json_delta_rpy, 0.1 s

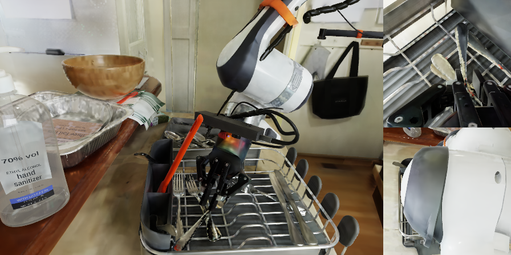R 521 218 95, 15 60 -79, 97 -24 0, 20. Camera 405 600 472, 35 -82 -45, -92 -40 3

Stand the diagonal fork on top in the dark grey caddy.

{"arm": {"position": {"x": 0.3, "y": 1.5, "z": -3.5}}}
